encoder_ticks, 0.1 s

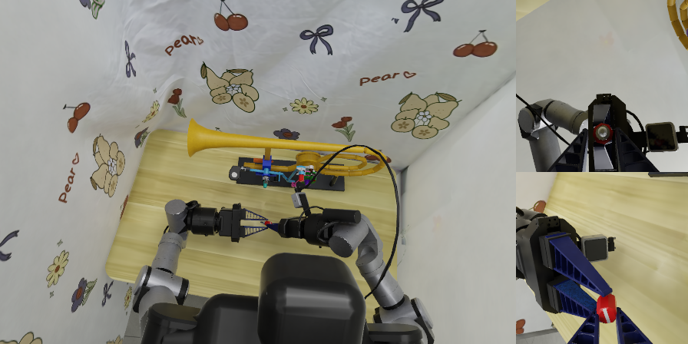R joints -23 -27 22 -117 -58 71 -64, 347 25 177, 27 74 -62, 35 -67 -65, 15. L joints -29 23 -8 -47 119 90 51, 351 43 167, 5 -100 0, 89 4 44, 24. Camera 20 56 1292, 41 2 -91, 7 -100 1
1785,1741,2298,716,1384,2855,1323,15,1715,2307,1954,1511,3407,3076,2629,24

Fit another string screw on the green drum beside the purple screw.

1785,1741,2298,716,1384,2855,1323,0,1712,2315,1957,1524,3410,3088,2635,25
